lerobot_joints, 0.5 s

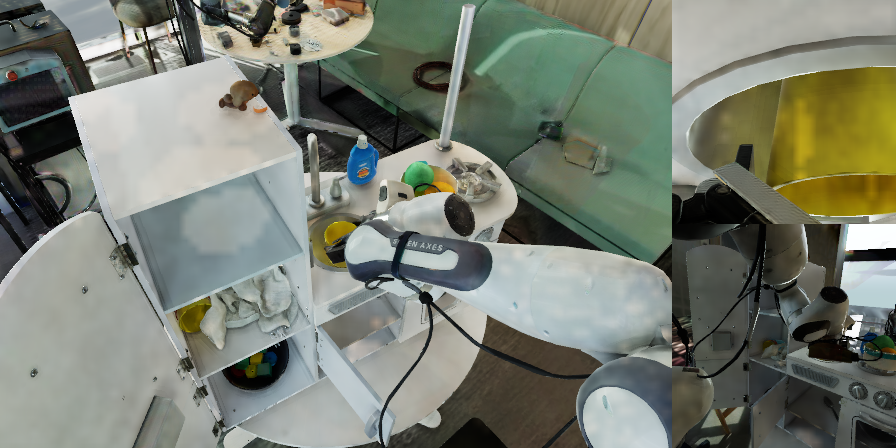R joints 56 -21 -73 -139 23 171 -58, 592 -171 4, 69 15 -71, -22 98 0, 88. Camera 84 221 780, 53 -40 -75, -60 -80 0
{"j1.pos": 56.2, "j2.pos": -21.3, "j3.pos": -73.2, "j4.pos": -138.9, "j5.pos": 22.7, "j6.pos": 170.7, "j7.pos": -57.9, "grip.pos": 100}

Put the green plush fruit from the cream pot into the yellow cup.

{"j1.pos": 31.9, "j2.pos": -23.4, "j3.pos": -51.6, "j4.pos": -132.2, "j5.pos": 12.2, "j6.pos": 152.1, "j7.pos": -47.9, "grip.pos": 100}
